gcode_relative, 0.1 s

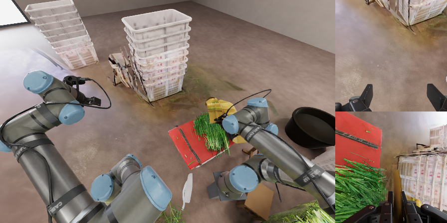R 343 -318 650, 65 44 -62, 52 32 79, 15. L 375 427 842, 48 2 -88, 2 -100 -2, 88. Camera -117 12 1357, 63 -1 -78, -5 -100 -3

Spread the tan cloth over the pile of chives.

T1 G91 G1 X0.2 Y17.2 Z-17.0 A-0.4 B0.1 C0.3 S0.3
